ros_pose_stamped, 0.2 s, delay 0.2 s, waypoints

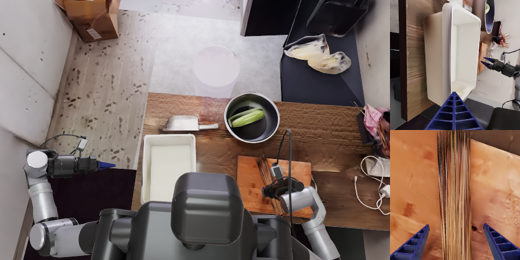R 229 -347 49, 36 11 -93, 30 -95 0, 77. L 260 346 185, 22 -84 -50, 9 -50 86, 0. Camera 24 0 1335, 33 1 -94, 5 -100 0
right_pose: {position: {x: 0.2288, y: -0.3466, z: 0.0490}, orientation: {x: -0.970, y: -0.148, z: -0.191, w: 0.029}}
right_gripper: {position: 0.0769}
left_pose: {position: {x: 0.2597, y: 0.3457, z: 0.1851}, orientation: {x: 0.861, y: 0.093, z: 0.074, w: 0.494}}
left_gripper: {position: 0.0000}

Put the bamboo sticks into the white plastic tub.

right_pose: {position: {x: 0.2281, y: -0.3464, z: 0.0374}, orientation: {x: -0.970, y: -0.147, z: -0.190, w: 0.030}}
right_gripper: {position: 0.0770}
left_pose: {position: {x: 0.2602, y: 0.3449, z: 0.1855}, orientation: {x: 0.861, y: 0.097, z: 0.070, w: 0.495}}
